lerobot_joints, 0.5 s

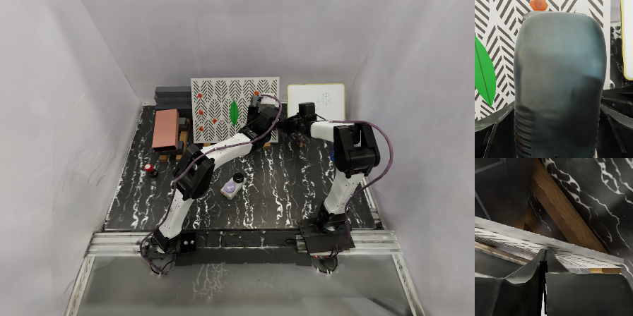R joints 2 108 62 3 -17 80, 478 -205 84, 70 32 -64, -61 -19 -77, 0. L joints -52 128 105 3 -40 -11, 456 -116 175, 95 -17 -28, -19 -98 -4, 69. Camera -150 46 852, 52 -4 -86, -11 -99 -2
{"right_j1.pos": 1.8, "right_j2.pos": 107.9, "right_j3.pos": 62.4, "right_j4.pos": 3.1, "right_j5.pos": -17.0, "right_j6.pos": 80.4, "right_grip.pos": 0, "left_j1.pos": -52.4, "left_j2.pos": 128.3, "left_j3.pos": 104.5, "left_j4.pos": 2.5, "left_j5.pos": -40.0, "left_j6.pos": -11.1, "left_grip.pos": 76}

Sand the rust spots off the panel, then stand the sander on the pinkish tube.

{"right_j1.pos": 2.1, "right_j2.pos": 109.8, "right_j3.pos": 63.5, "right_j4.pos": 5.9, "right_j5.pos": -14.5, "right_j6.pos": 80.9, "right_grip.pos": 0, "left_j1.pos": -51.9, "left_j2.pos": 127.6, "left_j3.pos": 104.9, "left_j4.pos": 7.7, "left_j5.pos": -42.4, "left_j6.pos": -10.2, "left_grip.pos": 31}
